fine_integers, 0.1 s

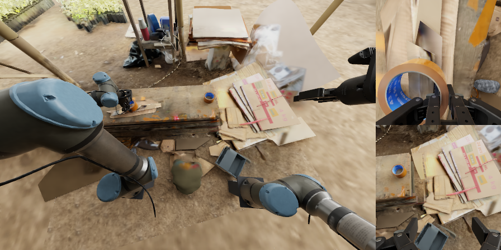R 365 -432 428, 47 0 -88, 0 -100 -1, 88. L 516 516 67, -1 0 -100, -96 -28 1, 15. Camera 76 5 770, 42 5 -91, 6 -100 -2
36511,-43219,42810,-30435,86,-7586,8758,51642,51584,6720,25093,-18834,-63,1522

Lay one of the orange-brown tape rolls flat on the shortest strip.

36511,-43219,42814,-30435,85,-7587,8760,51632,51478,6474,25102,-18827,-66,0
